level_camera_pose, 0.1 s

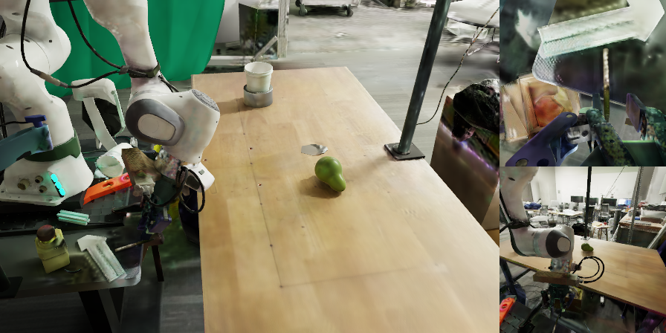R -240 671 671, -45 87 -20, -42 -1 91, 28. Camera 612, 0 59 81, 100 0 0
R440668418455587480458499591028

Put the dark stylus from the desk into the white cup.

R439673417455586479458500591028
